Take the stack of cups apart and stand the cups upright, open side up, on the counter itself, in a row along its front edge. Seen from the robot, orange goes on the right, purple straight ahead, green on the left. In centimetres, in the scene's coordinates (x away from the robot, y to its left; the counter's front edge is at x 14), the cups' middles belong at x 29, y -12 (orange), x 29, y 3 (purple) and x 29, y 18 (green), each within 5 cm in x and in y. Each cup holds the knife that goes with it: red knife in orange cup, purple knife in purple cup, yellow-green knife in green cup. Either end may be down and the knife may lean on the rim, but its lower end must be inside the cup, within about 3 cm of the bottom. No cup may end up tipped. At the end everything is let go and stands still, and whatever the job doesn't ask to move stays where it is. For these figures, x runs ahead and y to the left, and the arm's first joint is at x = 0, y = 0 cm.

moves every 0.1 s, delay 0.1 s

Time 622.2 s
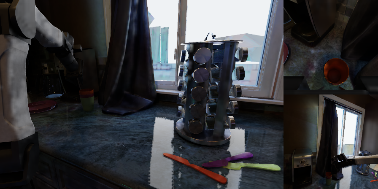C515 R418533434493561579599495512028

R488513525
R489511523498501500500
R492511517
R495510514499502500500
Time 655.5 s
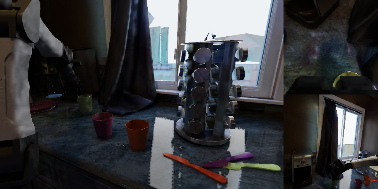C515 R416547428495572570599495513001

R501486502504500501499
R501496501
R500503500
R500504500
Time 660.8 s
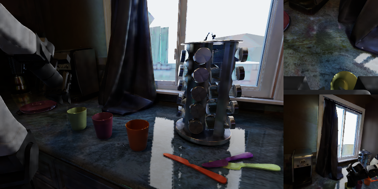C515 R423543389501568574600496502028

R568494460500528500500
R573503453498531500500
R573506451497531500500
R572505452498531501500
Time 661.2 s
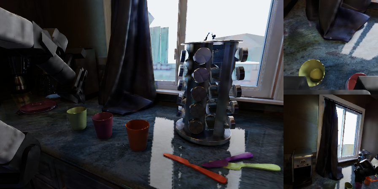C515 R445539375522568570596497473028

R569503454499529501500
R566503454499527501500
R563504455499525501500
R562505454499523501500
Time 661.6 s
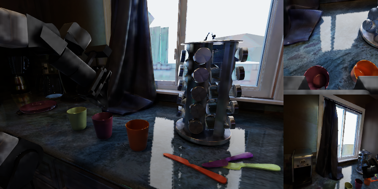C515 R470538360547567557578498438028

R562506455499522502500
R563506457499522502500
R563506459499522502500
R568502466500520499500
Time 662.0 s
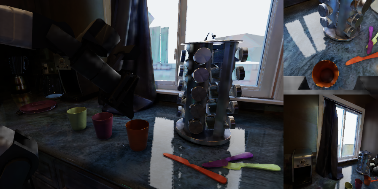C515 R492541344561569539554500416028

R573500471501519497500
R576506479502515496500
R576514483502513495500
R575522493502509494500
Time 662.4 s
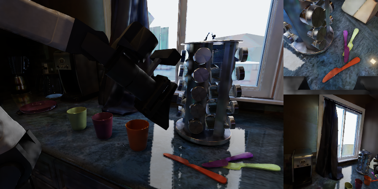C515 R520545335572565525532500405028

R573527500502506494500
R571529504502504494500
R571530504502504493500
R562526503502503494500
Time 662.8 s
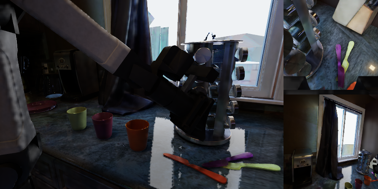C515 R541554337578558523528500404028

R554523502501503495500
R539516500501503496500
R530510499501502497500
R519505496
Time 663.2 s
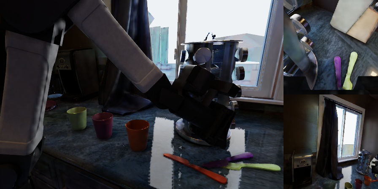C515 R555562339581554523527500404028

R514501495
R511500495
R510501495
R510501495
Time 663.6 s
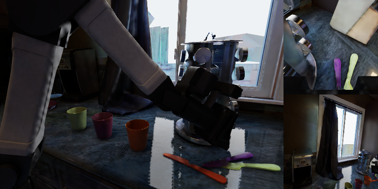C515 R557562339582553523527500404028

R510501495
R507501495
R504502497
R502501499
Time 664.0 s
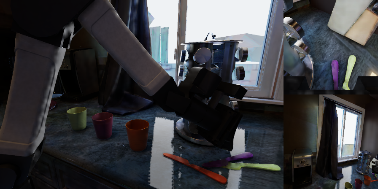C515 R559562338582553522526500403028

hold
hold
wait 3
R506504500500500499500
R512508499
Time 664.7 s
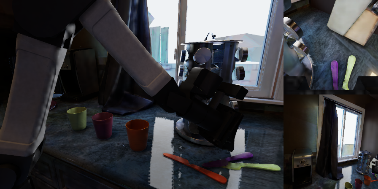C515 R560563338583552522525500403028

R517514497500500498500
R518518496
R513518497
R507517499499499499500
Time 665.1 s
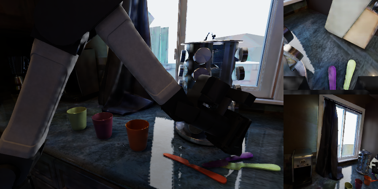C515 R566568337584550522524501403028

R503514500
R500514500
R496513499
R495510498
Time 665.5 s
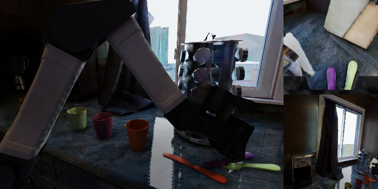C515 R568570338585548522525501403028

R495507498
R495507498
R495507498
R495507498
R495507498
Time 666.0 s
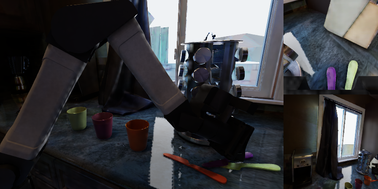C515 R568571338585548522525500403028

R495507499
R495506499
R496505499
R496505499
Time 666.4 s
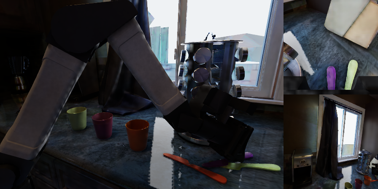C515 R568571338585548522526500403028

R496505499
R496505499
R497505499
R497505499
R497505499
R497504499
R497504499
R497504499
R497504499
R497504499
R497504499
R497504499
R497503499
R497504499
R497503499
R497504499500501502471
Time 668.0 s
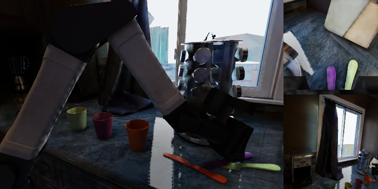C515 R568571338585547522526500403028

R497504499500501502471
R499504499500501501486
R499503500500501501487
R499503500500501501487
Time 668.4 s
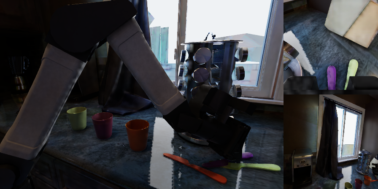C515 R568571338585548523526500403013

R499503500500501501487
R501493500501501499490
R502483500501501497490
R502471500501500496490
R503459500502500495490
R502449501502500493490
R504439502503499490490
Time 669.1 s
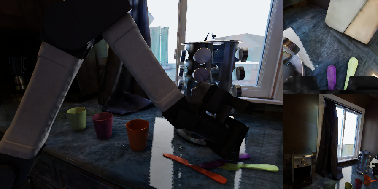C515 R564571337582554522526500403013

R494429501503497490490
R486419500503495490490
R472412499502493491490
R462410499502490492490
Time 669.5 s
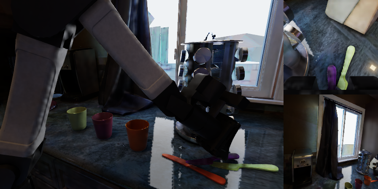C515 R551565334575562522527501404013

R456411499501488493490
R457413500501487493490
R457416503501486492490
R455420506500484493490
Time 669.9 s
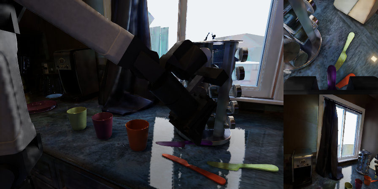C515 R531552331565572526535503406013

R453428514499482494490
R454431522499480494490
R459434534498477493490
R459438541498475493490
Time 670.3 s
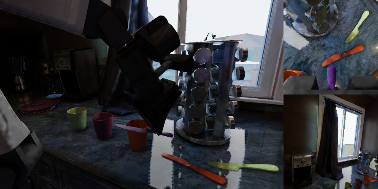C515 R505544331545584530548505413013

R460449547497474494490
R460459548496475495490
R461465550495477495490
R461469552495479496490
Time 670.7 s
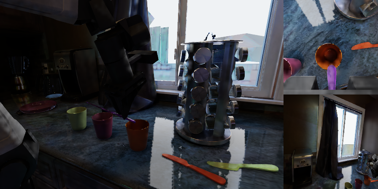C515 R483538343522593531573506432013

R463474553495481497490
R464478553495483498490
R471479548498487497490
R478479545502490496490
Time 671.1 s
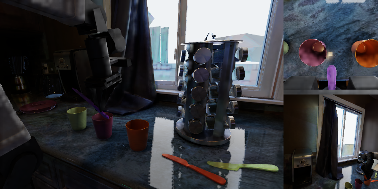C515 R464538354505599516589503455013

R489478537506495494490
R496477533509498494490
R503477527511500493490
R506478525513501493490
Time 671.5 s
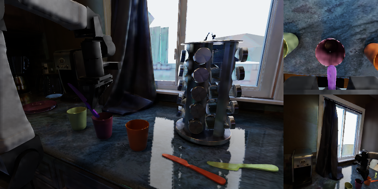C515 R457538359501600507593501462013

R507478523513501494490
R507478523513500494490
R507478523513500494490
R507478523513500494490
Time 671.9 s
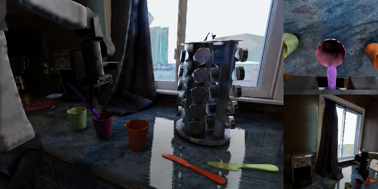C515 R457538360502600508592501462013

R506481520512500495490
R504486512508500496490
R502490506505500497490
R501492503504500498490
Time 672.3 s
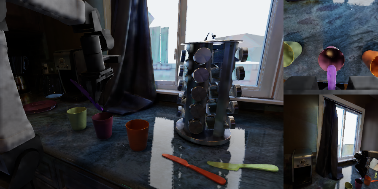C515 R458535364506599515592500462013

R501494502503500499490
R500497501
hold
hold
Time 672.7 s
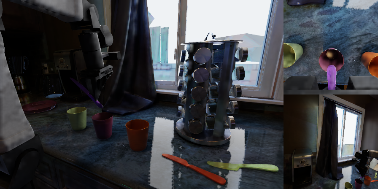C515 R459533365507598518592500462013

hold
R501507502498500501490
R502513503495500502490
R503526506490500504490
R504538509485500507490
R504545510483500508490
